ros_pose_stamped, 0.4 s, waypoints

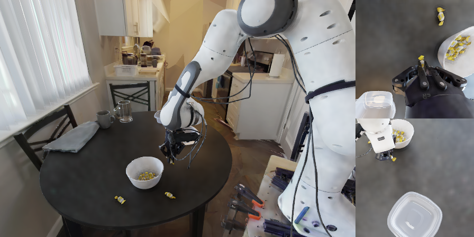R 532 12 57, 3 12 -99, 49 86 12, 14. Camera 118 559 594, 52 -75 -42, -82 -58 2
pose: {position: {x: 0.5325, y: 0.0116, z: 0.0572}, orientation: {x: -0.253, y: -0.965, z: -0.060, w: 0.000}}
gripper: {position: 0.0144}

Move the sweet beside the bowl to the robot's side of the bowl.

pose: {position: {x: 0.5304, y: 0.0128, z: 0.0560}, orientation: {x: -0.257, y: -0.965, z: -0.058, w: 0.000}}
gripper: {position: 0.0002}
